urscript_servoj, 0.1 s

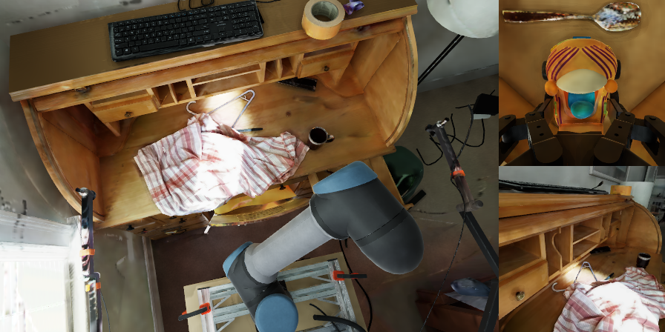R joints -251 -51 125 -167 -89 -25, 290 -414 83, 3 -4 -100, -71 -70 0, 65. Camera 153 36 1260, 32 -9 -94, -26 -96 0
servoj([-4.3797, -0.8937, 2.1829, -2.9099, -1.5518, -0.4446])
rq_move(61)

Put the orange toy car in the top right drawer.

servoj([-4.3819, -0.8717, 2.1798, -2.9284, -1.5522, -0.4473])
rq_move(180)
